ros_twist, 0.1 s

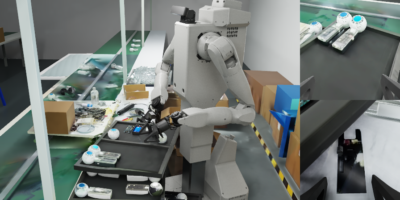R 354 -141 17, 71 13 -69, 13 -99 -6, 62. L 455 241 163, 93 -2 -36, -3 -100 -1, 89. Camera 936 1632 907, -33 -88 -34, -94 35 0

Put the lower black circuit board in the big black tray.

right_twist: {linear: {x: -0.004, y: 0.007, z: -0.016}, angular: {x: 0.02, y: -0.03, z: 0.03}}
right_gripper: {position: 0.063}
left_twist: {linear: {x: 0.000, y: 0.000, z: 0.000}, angular: {x: 0.00, y: 0.00, z: 0.00}}
left_gripper: {position: 0.089}
